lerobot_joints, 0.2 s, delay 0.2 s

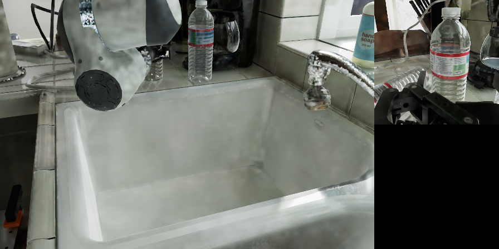R joints 20 2 22 -149 150 118 12, 371 483 112, 35 94 -4, 94 -35 -2, 88. Camera 251 -317 309, 23 86 -46, 96 -26 0
{"j1.pos": 20.4, "j2.pos": 2.1, "j3.pos": 22.5, "j4.pos": -148.7, "j5.pos": 150.3, "j6.pos": 118.3, "j7.pos": 12.3, "grip.pos": 100}

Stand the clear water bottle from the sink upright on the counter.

{"j1.pos": 19.7, "j2.pos": -5.6, "j3.pos": 21.4, "j4.pos": -154.7, "j5.pos": 148.1, "j6.pos": 116.2, "j7.pos": 16.4, "grip.pos": 100}
